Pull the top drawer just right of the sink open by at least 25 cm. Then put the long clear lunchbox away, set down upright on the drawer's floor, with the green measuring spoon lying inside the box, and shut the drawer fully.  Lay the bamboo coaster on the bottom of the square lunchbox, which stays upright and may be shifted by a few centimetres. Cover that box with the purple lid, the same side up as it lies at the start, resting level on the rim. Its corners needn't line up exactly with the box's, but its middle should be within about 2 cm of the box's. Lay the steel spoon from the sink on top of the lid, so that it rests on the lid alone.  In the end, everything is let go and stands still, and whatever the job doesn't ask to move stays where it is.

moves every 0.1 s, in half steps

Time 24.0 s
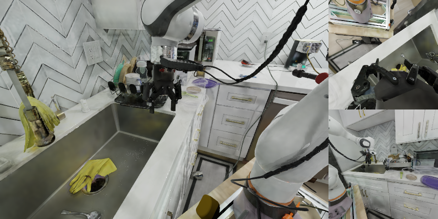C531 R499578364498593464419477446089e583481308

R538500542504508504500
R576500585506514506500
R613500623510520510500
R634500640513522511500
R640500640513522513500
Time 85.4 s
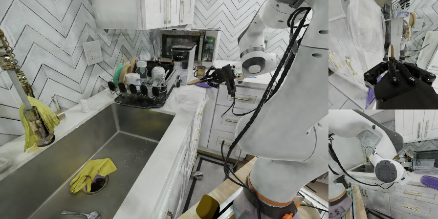C531 R551580459422545544462411523010e579483336

R424492367474504451491
R433502381478504455491
R460538420487504469491
R484570455493504480491
R501584482498504490491
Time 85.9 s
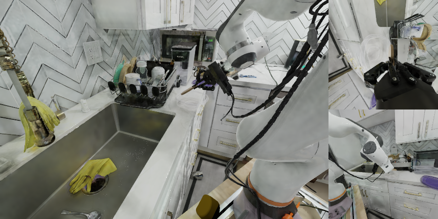C531 R540584440435566538444425534010e574480316

R508584500498502494491
R503560514
R499542520
R497522522506500500491
R495508524508500500491
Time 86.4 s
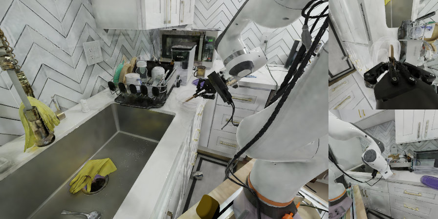C531 R542594438436568536443427536010e574480320

R495504524508500500514
R495504522506500500500
R499506520499500486515
R505506516491500474506
R507510512482500463509
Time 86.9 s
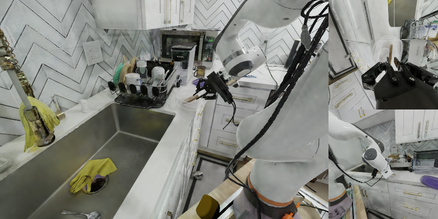C531 R543595438441573534438432538025e574480320

R503508512480500459509
R503510514480500459514
R505514514480502459506
R507520516480502461510
R507526518480502461505
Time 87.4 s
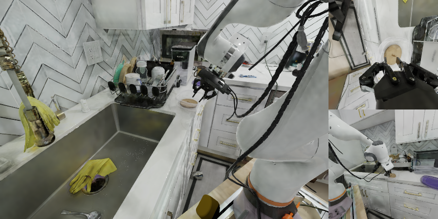C531 R545598436463590521422457545042e572480320

R505526522483502469507
R501522524487502479500
R497516524491502488500
R497512522494500494500
R497508520
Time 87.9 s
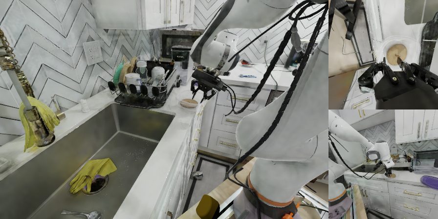C531 R545601437475595517418470549046e571481324

R495504518
R495504516
R495502514
R494502510
R496502506
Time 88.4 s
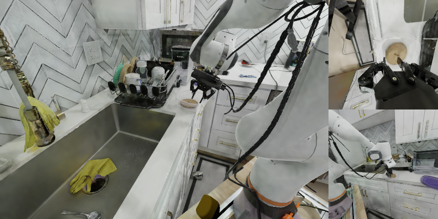C531 R545601439475596515418471549046e570481326

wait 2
R500498496
R502498496
R502498496
R502498496
R502498496
R502498496
R502498496
R502498496
R510464498500498500500
R518432499500496500500
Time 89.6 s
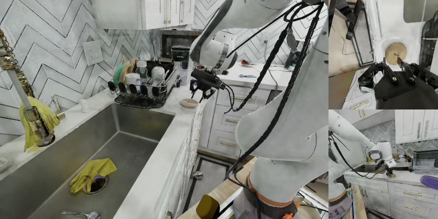C531 R545601439475596514417471548046e570481327

R524416545502474494500
R524414591504454490500
R524436633503434486500
R525464661501424486500
R528500679499418484495
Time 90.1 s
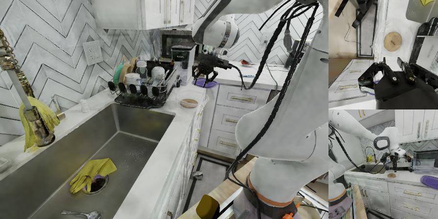C531 R549584450481598511405479525046e572481330

R530524689497414484495
R530536693497412484493
R530538693497410484500
R530536693497410484494
R528534691497410484500
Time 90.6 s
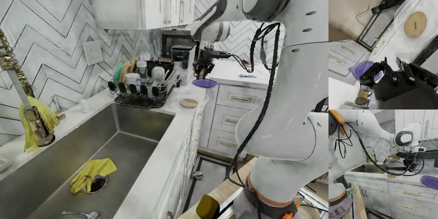C531 R558586482492600502405494468036e576495363

R520532677499418486495
R511534664499424488500
R502532628500442492500
R496530600500456496500
R489526567500470498500
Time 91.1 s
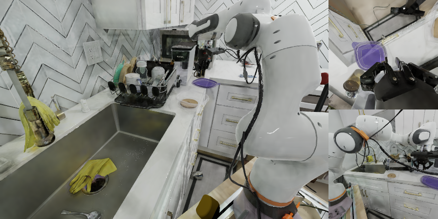C531 R563588504500600500422499437034e576515384

R488522545500480500500
R485518529500486500500
R485518521502488500500
R485518515502488500500
R484520511500488500500
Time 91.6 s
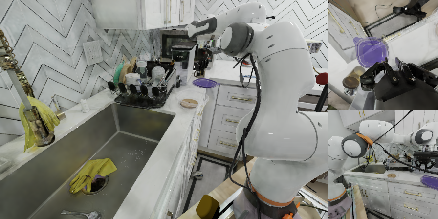C531 R563588507499600500425499434034e576521388

R488518511500492500500
R492514508
R496508504
hold
hold
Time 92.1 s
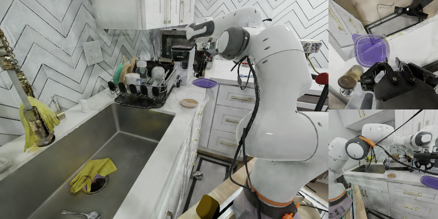C531 R561591509500600500427500431034e574524389

R500496498
R498496496
R498498494
R498500494
R498500494
R498500494
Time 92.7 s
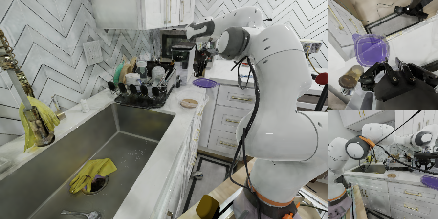C531 R561590509500600500427500432034e574524389

R500500496
R500500496
R502500496
hold
R506536500500498498500
R510572502
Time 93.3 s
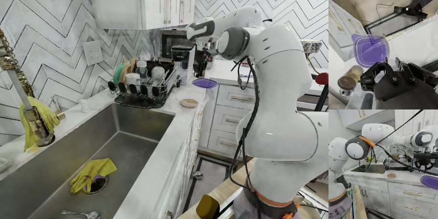C531 R562592508499600499427499432034e575524389

R510590506500496498500
R510596510
R507576512
R503556514506496500500
R499534514506496500500
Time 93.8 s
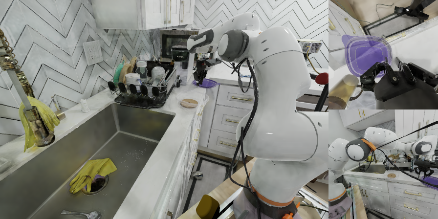C531 R563606508500600497427498431034e575526390

R497520512506496500500
R497512512
R497508512
R499506512
R499506512
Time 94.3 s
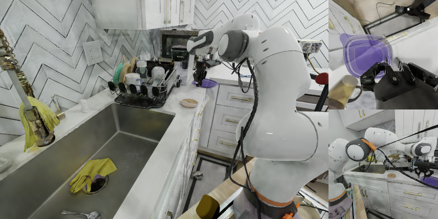C531 R563608508500600499428499430034e575526390

R498506510504498500467
R500506506502500500467
R500506504502500500470
R500506500500500500479
R500506500500500500484
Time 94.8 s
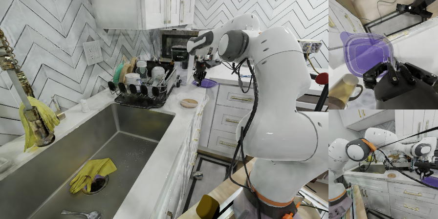C531 R563608509500600500428500430016e575525390

R500506498500500500484
R502476492500500500484
R505448484
R507426478
R507410474
R505420470
